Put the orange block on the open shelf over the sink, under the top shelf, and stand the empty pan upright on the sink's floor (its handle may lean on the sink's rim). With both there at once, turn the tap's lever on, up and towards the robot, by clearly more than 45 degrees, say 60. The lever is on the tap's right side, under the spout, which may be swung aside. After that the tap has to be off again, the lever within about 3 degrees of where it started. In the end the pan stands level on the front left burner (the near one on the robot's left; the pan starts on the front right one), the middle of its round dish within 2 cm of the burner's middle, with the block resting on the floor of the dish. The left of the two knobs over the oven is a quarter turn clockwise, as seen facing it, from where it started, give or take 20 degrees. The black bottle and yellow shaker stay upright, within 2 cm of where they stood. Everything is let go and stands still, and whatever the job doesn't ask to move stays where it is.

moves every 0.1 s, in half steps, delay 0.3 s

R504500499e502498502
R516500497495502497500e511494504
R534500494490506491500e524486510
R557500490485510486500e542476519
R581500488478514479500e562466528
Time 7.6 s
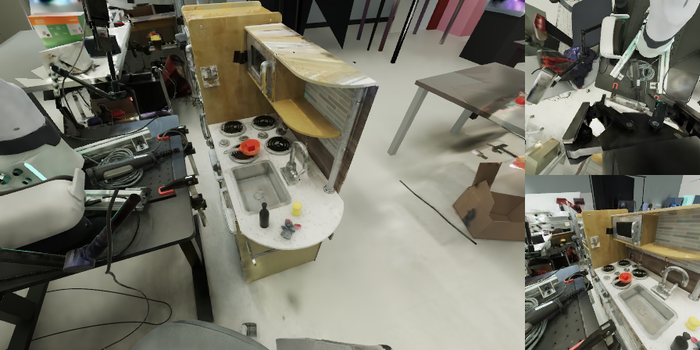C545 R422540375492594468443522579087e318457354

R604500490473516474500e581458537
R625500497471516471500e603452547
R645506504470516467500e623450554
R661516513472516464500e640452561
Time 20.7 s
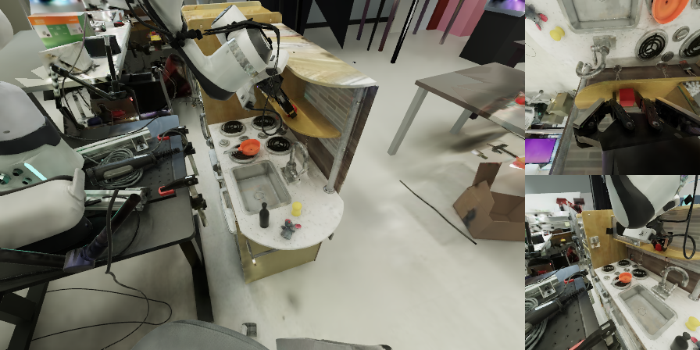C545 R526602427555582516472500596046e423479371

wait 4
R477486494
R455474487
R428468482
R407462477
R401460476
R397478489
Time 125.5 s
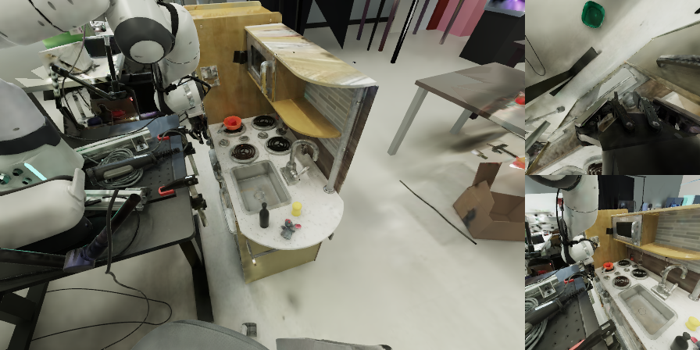C545 R427673484510599501534496594039e430525402

R522340427491500497537
R517380424491500497529
R513402421491498497520
R503420424489498498511
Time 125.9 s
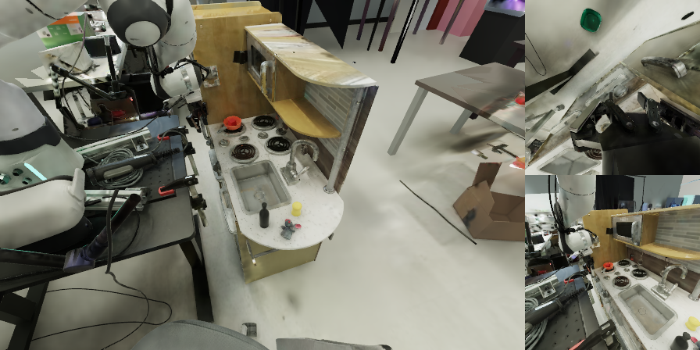C545 R428657488510599502533495594063e430515400

R494440442489498498500
R492454455491498497500
R492466463491500497500
R490472467491500497500
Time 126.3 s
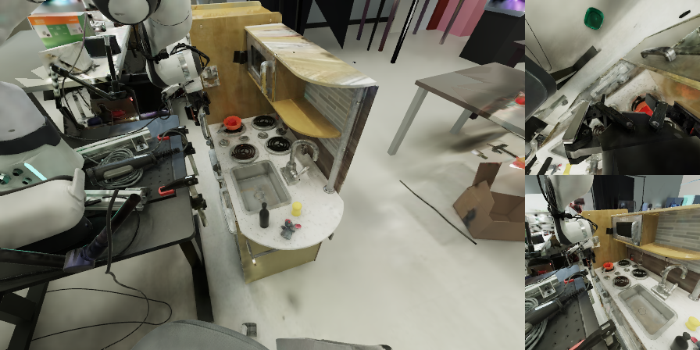C545 R432645482510599502533495594087e431504393

R491474471492500499500
R493474471493500497500
R496476476493500497500
R499480482
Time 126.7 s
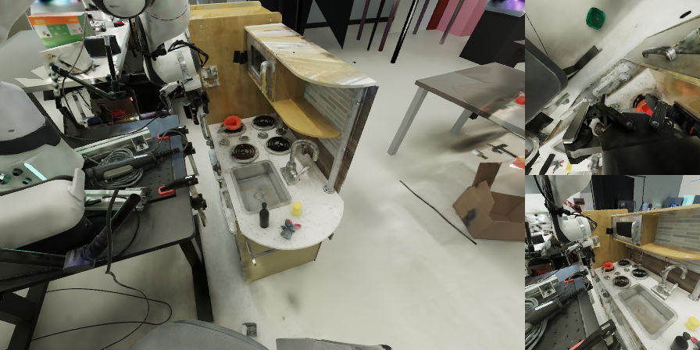C545 R432643480510599501533496594087e430501391

R500488490
R501496496
hold
R501506504
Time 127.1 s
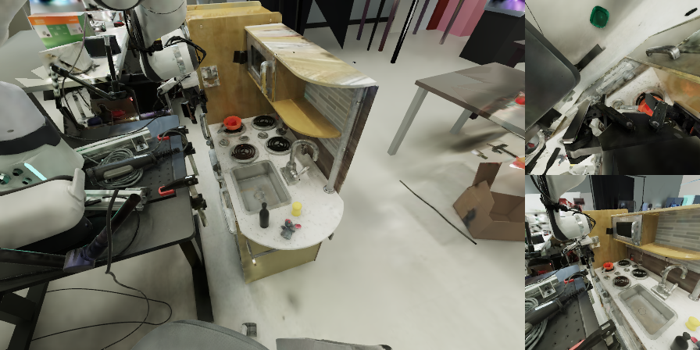C545 R431640477511599498533498594087e430498390

R499506504
R499506504
R499506504
R499506504
R499506504
R499506504
R499506504
R501506506
R501504506
R503504506
R503502506
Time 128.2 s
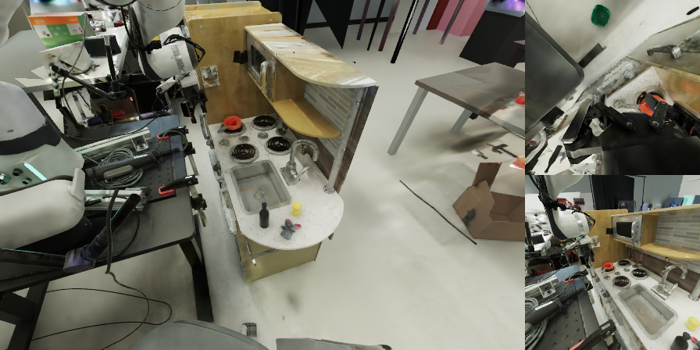C545 R431639476512599497533499594087e429497390

R503502504
R503500504
hold
hold
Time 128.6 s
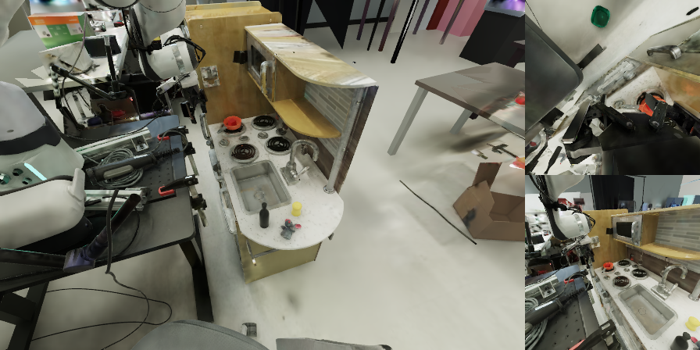C545 R431640477511599498533499594087e429498390

hold
hold
hold
hold
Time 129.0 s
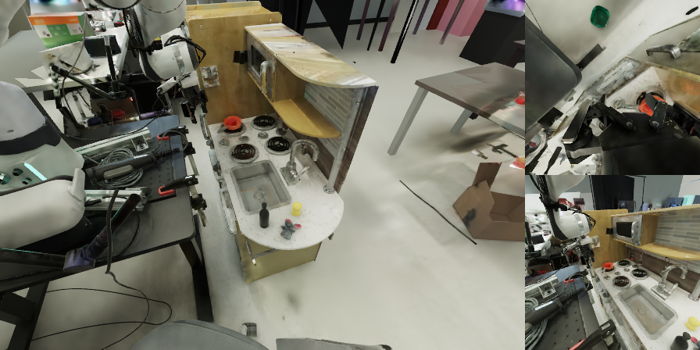C545 R431640477511599498533498594087e430498390

done
